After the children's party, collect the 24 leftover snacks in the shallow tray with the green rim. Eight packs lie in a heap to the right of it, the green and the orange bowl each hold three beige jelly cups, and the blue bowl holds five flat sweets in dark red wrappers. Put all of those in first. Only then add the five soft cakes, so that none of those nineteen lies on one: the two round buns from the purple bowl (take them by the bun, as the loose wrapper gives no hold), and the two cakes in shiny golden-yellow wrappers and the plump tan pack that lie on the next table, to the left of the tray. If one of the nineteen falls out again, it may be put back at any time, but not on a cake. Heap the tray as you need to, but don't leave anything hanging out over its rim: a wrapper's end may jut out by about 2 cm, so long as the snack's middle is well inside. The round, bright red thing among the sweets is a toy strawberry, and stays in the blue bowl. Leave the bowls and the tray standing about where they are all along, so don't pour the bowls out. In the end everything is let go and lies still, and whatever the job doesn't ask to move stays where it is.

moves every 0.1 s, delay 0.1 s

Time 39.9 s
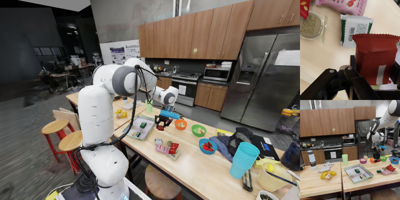C526 R509649415467592480406467505048e463527350

R482501545503507493490
R482501548504508493490
R485501547504508493490
R485501549505508494490
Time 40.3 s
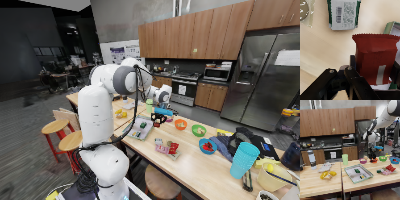C526 R502649427474595483404475511048e461527352

R485502550505509494490
R486504549504509494490
R486505551504509494490
R486507553504509494490
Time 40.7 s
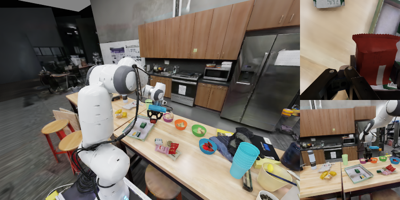C526 R497648437478597487403481517048e459527353

R487507551504508494490
R487508552503508494490
R488507552503508493490
R489507551503508493490
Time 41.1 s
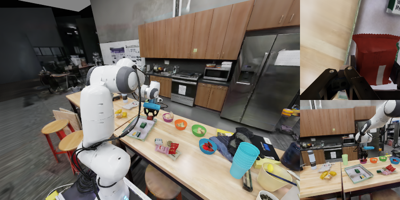C526 R490648451484598492404487525048e458529358

R488509552503508493490
R487511553503508493490
R488512551503508494490
R489522549503508494490
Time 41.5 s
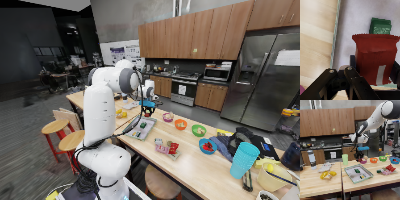C526 R484648464491599496406493532048e457532363

R491532547503508493490
R493536542503508493490
R497544533502506495490
R501550525502505496490
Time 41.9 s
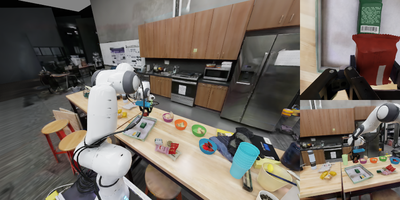C526 R480654472496600498408497538048e457535369

R505550519502504496490
R507547515502503497490
R507542512501502498490
R506533510
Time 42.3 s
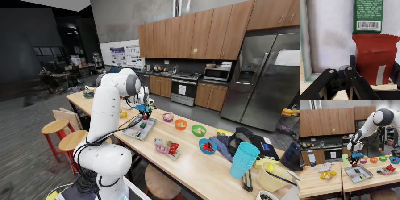C526 R479668475499600499409499542048e458541376

R506526510
R506517510501500498514
R506511510501500498512
R506508510501500498512
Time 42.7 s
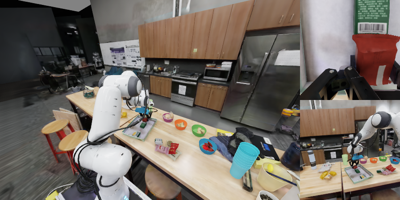C526 R479673475499600499409499542052e459543379

R506507510501500499507
R506508509
R506508508
R505508507
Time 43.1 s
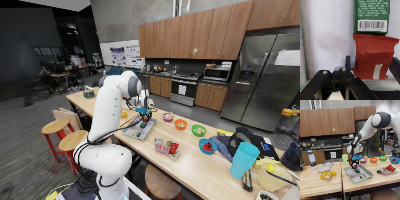C526 R480673476499600499409500542060e459544379

R503507505
R501504504
R500501502
hold
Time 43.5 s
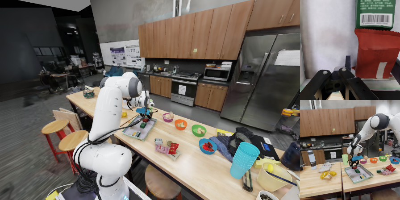C526 R481675478500600500409500542060e459545381

R500483499
R500469498
R500456496
R499447491
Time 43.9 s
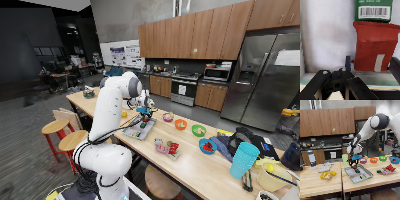C526 R481672480500600501409500542060e458545380

R501445482498498500500
R502447474498497501500
R506456462498496501500
R508464452498496501500
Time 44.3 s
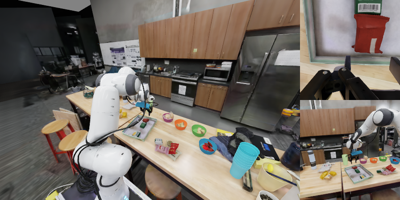C526 R483656479501600502409501541060e457538373

R510474443498495502505
R510480438498495502505
R510484436498495502507
R509486436498495502500
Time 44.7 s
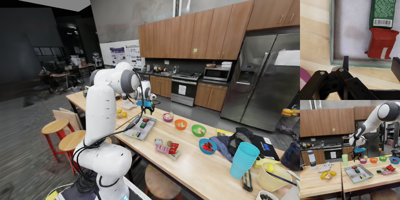C526 R487650469502600501408502538065e456533365

R508487437499495502500
R508487438500495502500
R508488439500495502500
R508488440501495502500
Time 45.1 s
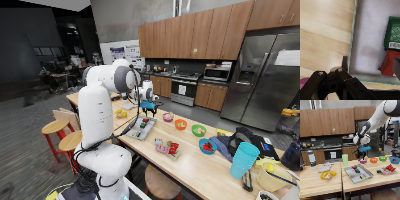C526 R493647453502600498406503534067e455527354

R508488441502495502506
R507488442502495502506
R507488442502496502507
R507488443502496502500
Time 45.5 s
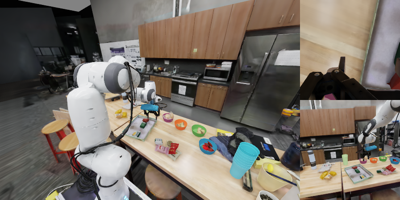C526 R497645441502600498405503531074e453524346

R507489443502495502505
R507489443502495502500
R507490443502495502500
R507490443502495502500
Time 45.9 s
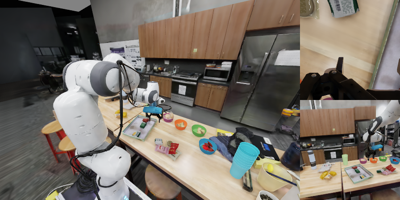C526 R502642427501600498404502528079e450522336

R502492456502496501500
R501494459501496501500
R500496462501496501500
R501498462500496501500
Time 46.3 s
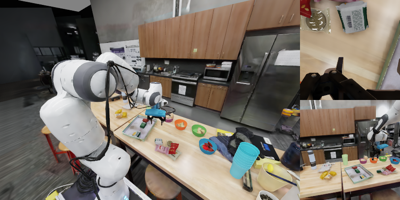C526 R505641417500600500403500525079e447521327

R501499468500497500500
R500502472500497500505
R499504475500497500505
R499506478
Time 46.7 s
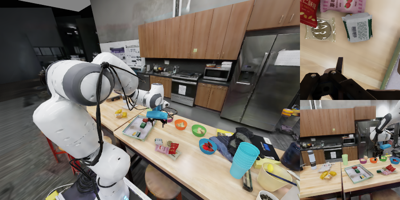C526 R506641410500600500403500524082e446520324

R499506479
R500506481
R500506482
R500506483
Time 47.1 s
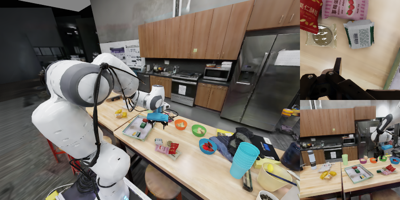C526 R507643407499600499403499523084e446520323

R500504484501497499500
R499502486501497499500
R499501488
R499500489
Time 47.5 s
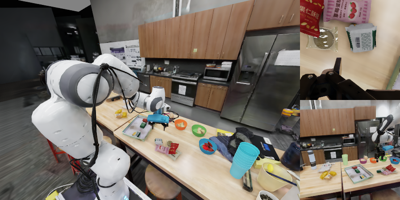C526 R507645405499600499403499523084e446520323

R498499489
R498499490
R498499490
R498499491
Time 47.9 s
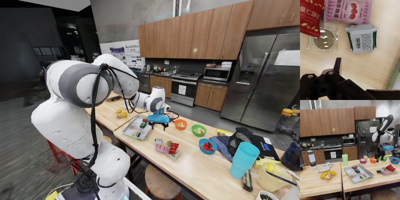C526 R507645405499600499402499522084e446520322

R498499494
R498499497
hold
hold
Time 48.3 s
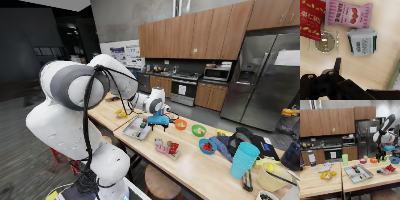C526 R507644402500600500402500521084e444520320

hold
R501501502
R501501501
R501501501
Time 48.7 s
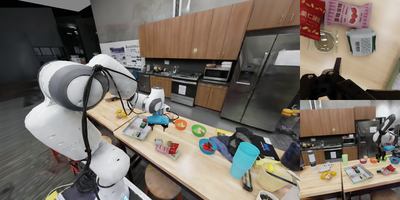C526 R506644402500600500402500521084e445521321

R501501501
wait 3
R504512507493500504500
R507524514486499508500
R509535518480498511500
R510542521476497513500
R505547515476497514500
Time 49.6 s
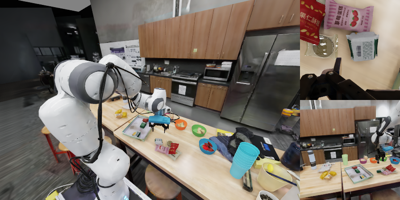C526 R508649403495599490402497520084e450521330

R500548508476497514500
R495547501483498511500
R492544496490499508500
R491536494495499505500
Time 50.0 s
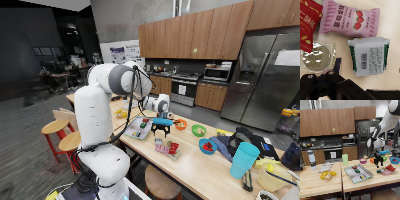C526 R508665404485594469402491519084e461527350

R491528495499500503500
R492520497
R492515497
R492509498
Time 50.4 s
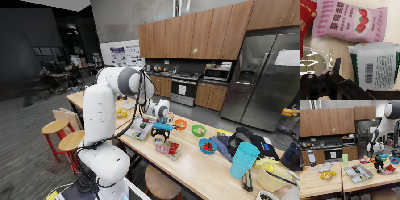C526 R507675401484592465402490518084e465530356

R493504500
R494501501
R495499502
R495499502
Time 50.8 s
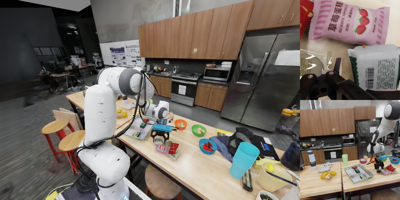C526 R507676401483592466402489518084e465531357

R496499501
R497499500501500501460
R498498500500500501460
R499498500500500500460
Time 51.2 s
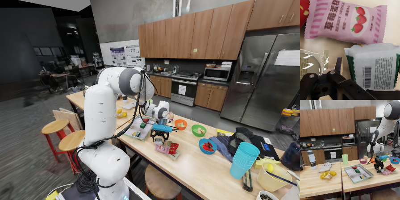C526 R506676401482593467403488519077e465531357

R500498499500500500460
R500498499500500500460
R500498499500500500460
R500498499500500500460
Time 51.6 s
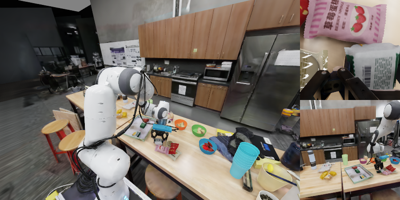C526 R506676401482593467403488519062e465530357

R500498499
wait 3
R499493499
R498486498
R498475497
R497466496
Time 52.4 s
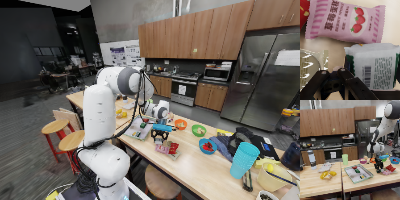C526 R505674401482593468403488519062e463529355

R498460496
R499458496
R500458496
R501459496
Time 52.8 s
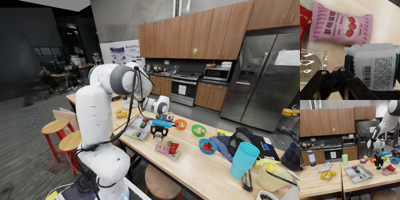C526 R505664401481593468403487519062e460526349

R502459496
R503459497
R505470498497499498490
R506482499497499498490
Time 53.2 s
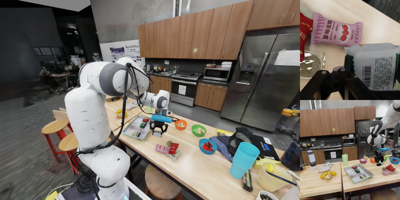C526 R503652401480593469403486519062e456524342

R507492499497499498490
R507497499496499498490
R507499498496499498490
R507499499496500498490
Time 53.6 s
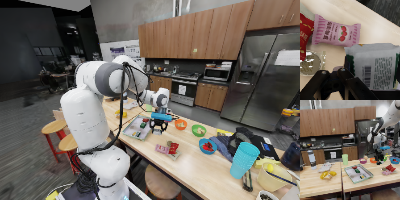C526 R503649400481593469403486518062e455523340

R506499500497500498490
R505499502
R504501502
R502502502
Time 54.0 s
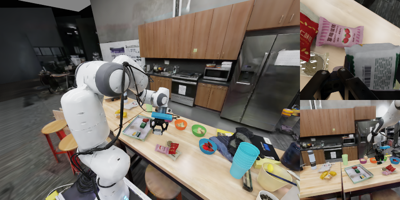C526 R505649400482593467402488518062e455523340

R501502501
hold
hold
hold
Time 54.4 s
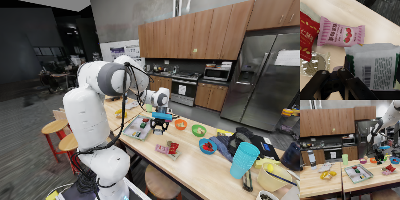C526 R505649400482593466402488519062e456523342

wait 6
R489499511502502499490
R479499523504503498490
R472499531506505497490
R467500538508506496490
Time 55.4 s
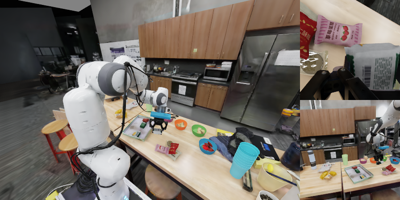C526 R501649404484593467403490520062e455523342

R466500540510507496490
R467501537510507496490
R467502536510507496490
R466503535510507496490
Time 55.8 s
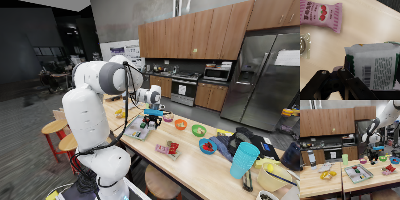C526 R493649415487595473403493524062e453523343

R467503533510507497490
R466503533510507497490
R466503534510507497490
R467503533509507497490
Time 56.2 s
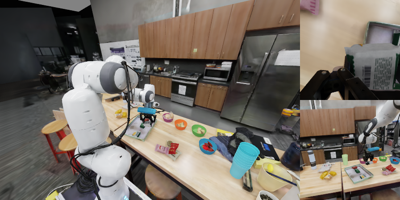C526 R484649426490598480404496528062e451523344

R467505533509507497490
R467509534509508497490
R470511534509507497490
R473524530509507497490
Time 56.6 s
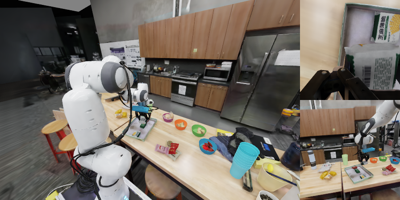C526 R473648438495599489406499534062e449523346

R478535527508507497490
R482540522508507497490
R489548515506506497490
R495551509505504497490
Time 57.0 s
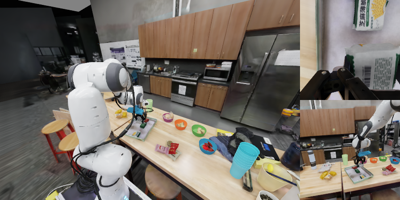C526 R466657445498600496408500540062e450525351

R499552505504503498490
R501547503503502498490
R501541502503502499490
R501532501
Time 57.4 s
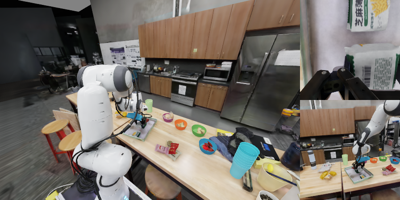C526 R466670446500600498409500542062e451528359

R502524501
R502516500502501499514
R503512499502501499512
R503511499501501500512
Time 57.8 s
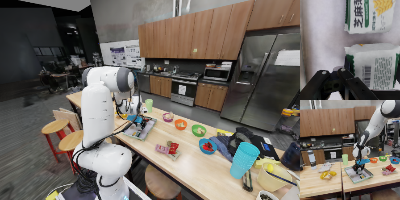C526 R465674447500600499409500542064e452530362

R503510498501500500507
R503508499
R503506500
R504505499
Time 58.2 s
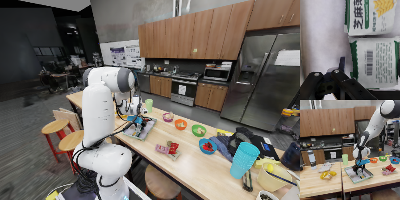C526 R465675447500600499409500542074e453531363

R503503498
R502502498
hold
hold
